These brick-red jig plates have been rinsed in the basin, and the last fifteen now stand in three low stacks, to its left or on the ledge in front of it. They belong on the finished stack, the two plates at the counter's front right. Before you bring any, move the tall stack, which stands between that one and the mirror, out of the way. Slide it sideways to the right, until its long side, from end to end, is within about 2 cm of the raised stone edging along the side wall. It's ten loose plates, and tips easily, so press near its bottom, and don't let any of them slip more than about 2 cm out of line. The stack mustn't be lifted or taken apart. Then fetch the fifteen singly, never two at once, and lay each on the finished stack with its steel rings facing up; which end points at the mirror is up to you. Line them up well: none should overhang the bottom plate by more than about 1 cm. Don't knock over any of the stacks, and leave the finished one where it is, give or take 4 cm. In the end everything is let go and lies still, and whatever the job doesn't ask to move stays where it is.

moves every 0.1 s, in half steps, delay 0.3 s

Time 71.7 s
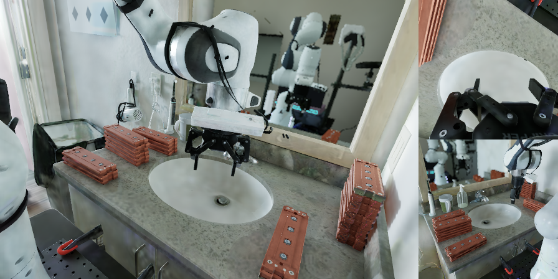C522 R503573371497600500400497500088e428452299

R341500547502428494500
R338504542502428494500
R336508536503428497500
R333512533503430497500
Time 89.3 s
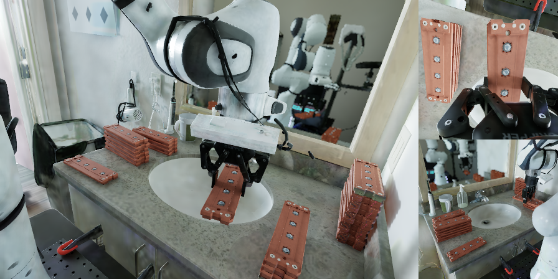C522 R523572346502600502407501538061e426453297

R618544473498506504490
R586546487
R560544497
R538528508
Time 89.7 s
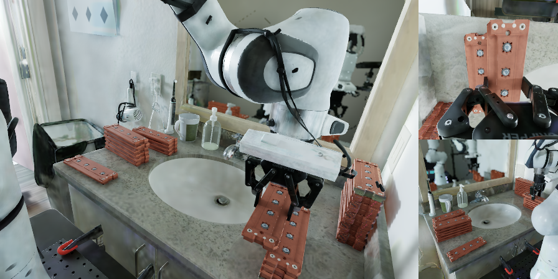C522 R543576337501600500413501550061e440453307

R526512511
R519498512
R516496513
R514496513
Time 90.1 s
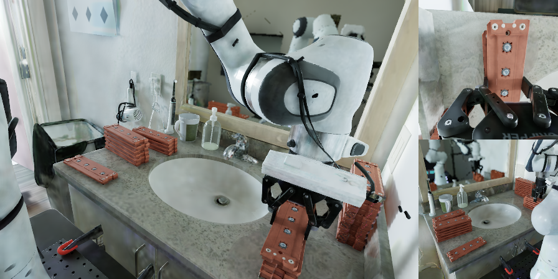C522 R548582335500600498414501550061e448455313

R514496513
R510496511
R508498508
R502500505
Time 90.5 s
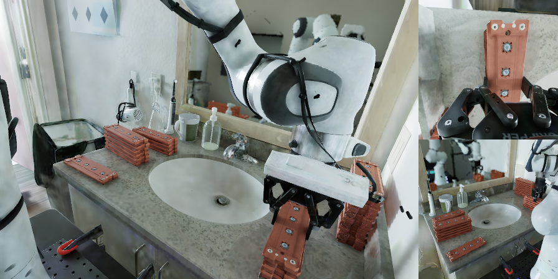C522 R549581336501600499413501550061e449456314

hold
R495500502
R495498502
R496498500
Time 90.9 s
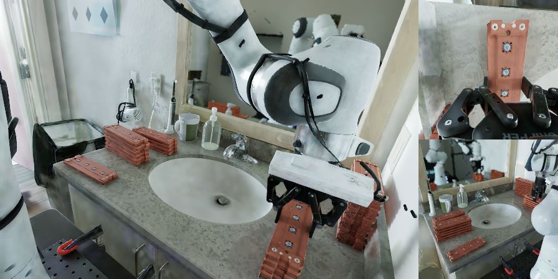C522 R551581336501600500413501549061e449456314

R496498500
R496498498
R496498498
hold
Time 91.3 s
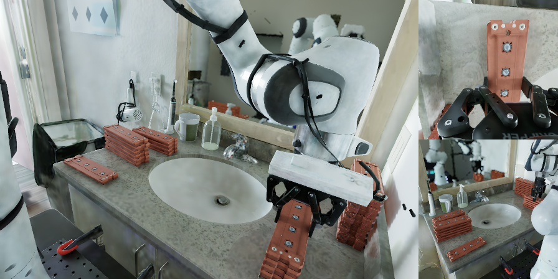C522 R551581337501600500413501549061e450456315

hold
hold
hold
R497498501500500500514
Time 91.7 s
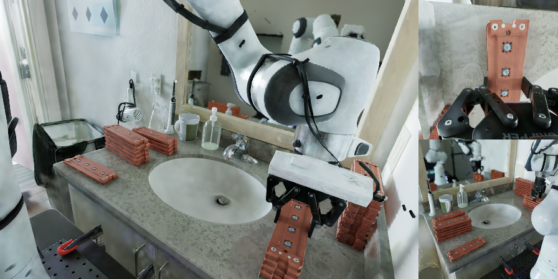C522 R550581336500600500413500549061e450456315

R497498501500500500513
R497498501500500500513
R498498499500500500507
R496502498
R496502498
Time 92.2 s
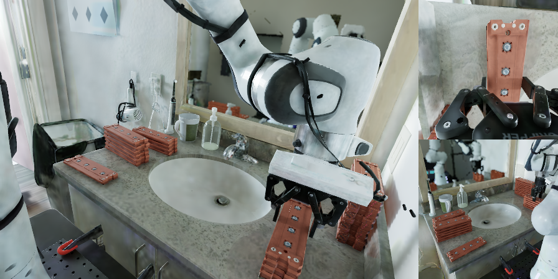C522 R551581337500600500413500549074e450456315

R496504498
R496504498
R496504498
R496504498
R496502498
R494490499500500500514
R490476502500500500514
R467454516500500500511
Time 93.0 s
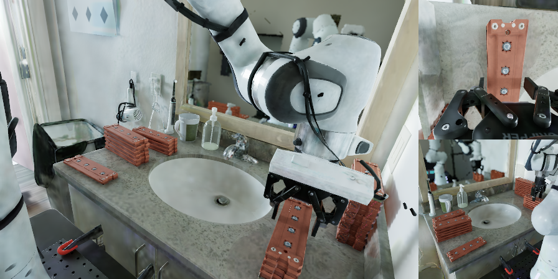C522 R550581337500600500413500549074e449456314

R444436528
R407432549499492497500
R377434569499486497500
R355446584500474496500
